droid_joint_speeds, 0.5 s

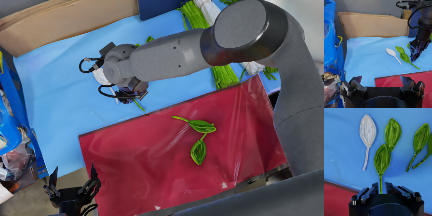R joints 15 86 -102 64 145 -33 33, 451 4 35, 0 0 -100, 40 -91 0, 15. L joints 114 -72 -26 -123 -13 14 -3, 286 194 162, 79 -15 -59, -15 -99 4, 88. Camera 123 14 1188, 23 -7 -97, -28 -96 0

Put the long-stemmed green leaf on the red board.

[-0.04, 0.01, 0.01, -0.04, -0.03, -0.01, -0.01, 0.81, 0.00, 0.00, 0.00, 0.00, 0.00, 0.00, 0.00, 0.00]
